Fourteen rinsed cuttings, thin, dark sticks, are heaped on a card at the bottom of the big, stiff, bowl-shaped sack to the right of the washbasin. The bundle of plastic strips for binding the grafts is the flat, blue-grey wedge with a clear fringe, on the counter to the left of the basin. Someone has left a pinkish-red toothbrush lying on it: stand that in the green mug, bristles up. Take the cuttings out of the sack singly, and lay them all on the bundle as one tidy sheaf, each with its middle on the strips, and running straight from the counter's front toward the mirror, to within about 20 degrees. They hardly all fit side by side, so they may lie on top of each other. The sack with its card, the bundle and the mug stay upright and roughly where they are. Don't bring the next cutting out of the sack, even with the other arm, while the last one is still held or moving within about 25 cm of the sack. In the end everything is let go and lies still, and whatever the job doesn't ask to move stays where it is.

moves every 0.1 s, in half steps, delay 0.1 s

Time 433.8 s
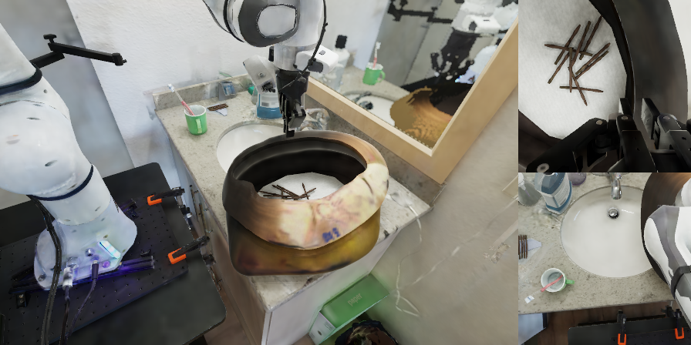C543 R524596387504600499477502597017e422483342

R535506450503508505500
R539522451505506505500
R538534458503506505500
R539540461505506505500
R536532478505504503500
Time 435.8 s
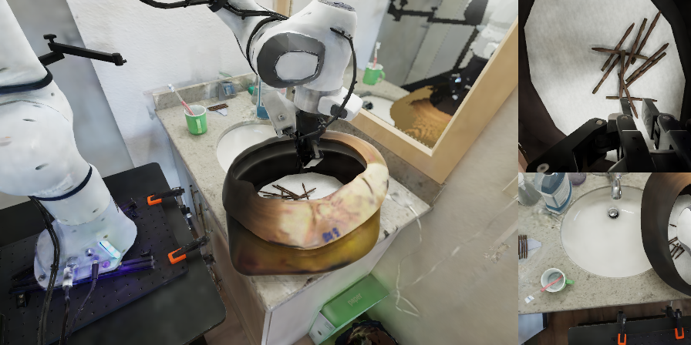C543 R532609368499600498480502598017e431485344

R518504507
R513504505
R509502502
R504502501
hold
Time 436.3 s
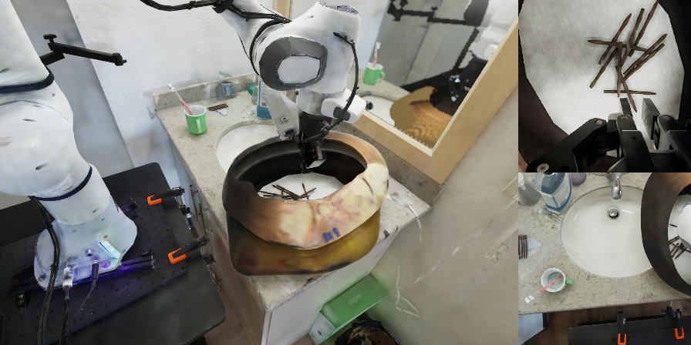C543 R534610369500600500482500598017e433486344

hold
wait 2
R497528496
R495558495
R492584491
R490596492
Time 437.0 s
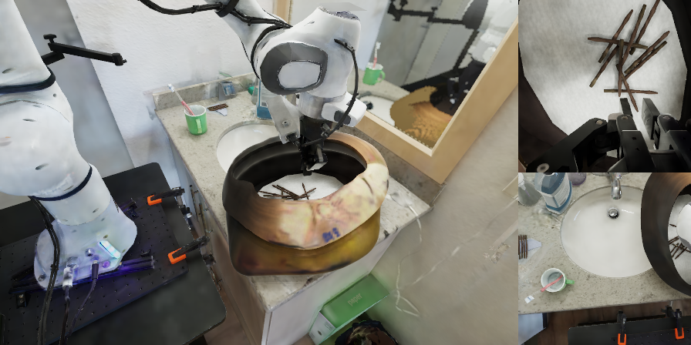C543 R535613369500600500482500598017e435487345

R490590492
R493576493
R493558495
R493538497
R491528498
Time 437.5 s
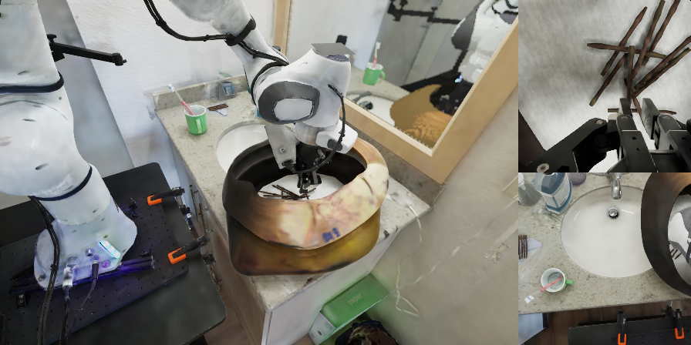C543 R535628368500600500482500598017e443490349

R491524498
R490522500
R490524500
R488520500
R488520500
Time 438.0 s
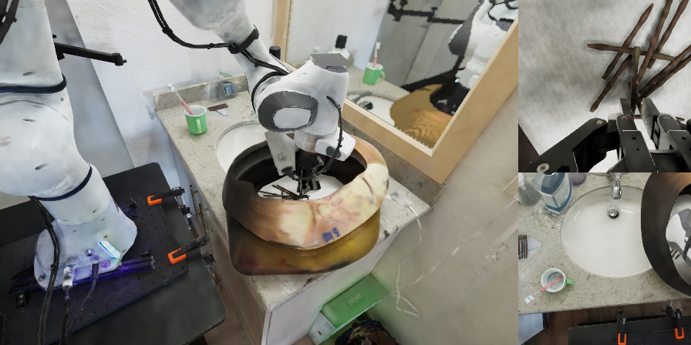C543 R535632367500600500482500598017e445492351

R488518500
R488516502
R486516503
R486512503
R486508503
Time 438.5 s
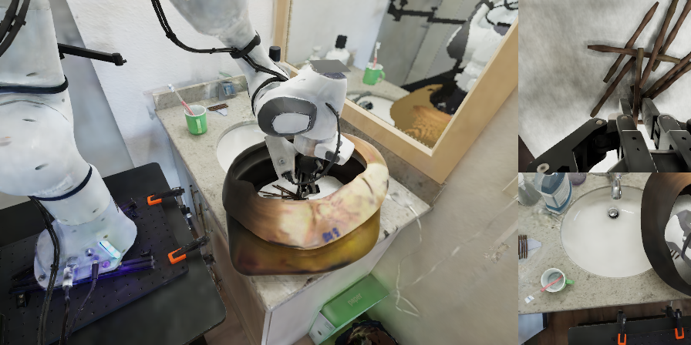C543 R535634367500600499482501598017e447493351

R486506503
R486504503
R488502502
R488500502
R488500502
